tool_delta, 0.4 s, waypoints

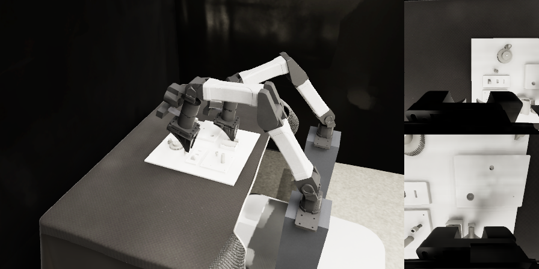R 137 786 1215, -12 99 7, 40 -1 92, 12. L -46 693 1006, -28 95 13, 40 -1 92, 26. Camera 819, 0 53 85, 100 0 0

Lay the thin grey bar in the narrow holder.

R504500499502516500488 L500500500500500500501
